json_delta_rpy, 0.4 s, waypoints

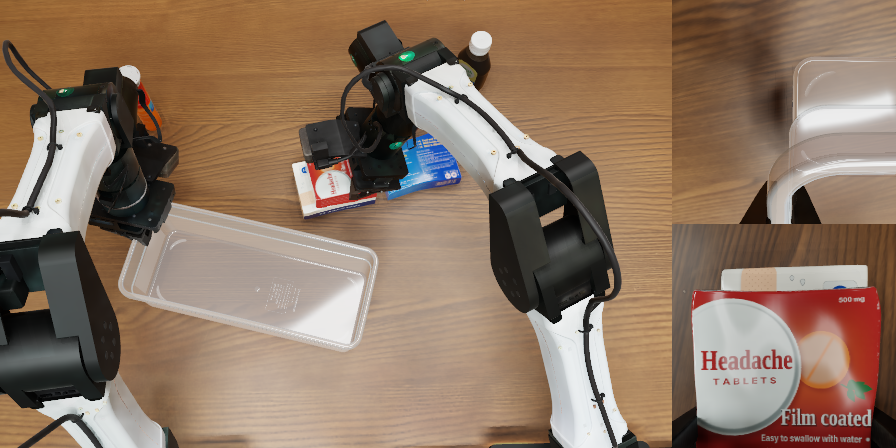R 403 7 56, -11 38 -92, 98 20 -3, 67. L 313 287 89, -19 4 -98, -27 -96 1, 9. Camera 28 37 923, 33 -1 -94, -3 -100 0

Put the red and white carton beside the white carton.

{"right": {"position": {"x": 1.8, "y": 5.3, "z": 2.6}, "rotation": {"roll": 0.9, "pitch": -0.5, "yaw": -0.4}, "grip": 0.66}, "left": {"position": {"x": -0.1, "y": 0.3, "z": -1.0}, "rotation": {"roll": 0.0, "pitch": -0.2, "yaw": -0.1}, "grip": 0.00}}
